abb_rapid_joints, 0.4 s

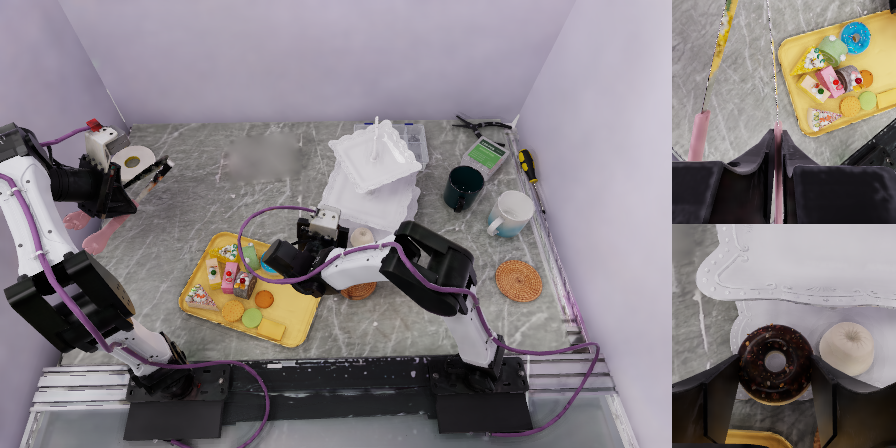R joints 63 120 67 -4 72 54, 323 -3 65, 93 -28 -26, -29 -96 1, 61. L joints 33 89 94 -86 43 63, 279 376 257, 47 -52 -72, -60 -78 17, 5. Camera -192 7 941, 52 -3 -85, -3 -100 2
T_ROB_R: MoveAbsJ [63.1,119.8,67.5,-4.2,72.1,54.5], vmax, fine, tool0;
T_ROB_R: g_MoveTo 60.6;
T_ROB_L: MoveAbsJ [33.1,89.2,93.7,-86.3,43.4,63.2], vmax, fine, tool0;
T_ROB_L: g_MoveTo 5.2;

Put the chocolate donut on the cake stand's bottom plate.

T_ROB_R: MoveAbsJ [60.9,122.6,65.7,7.9,70.2,47.8], vmax, fine, tool0;
T_ROB_R: g_MoveTo 20.1;
T_ROB_L: g_MoveTo 0.0;
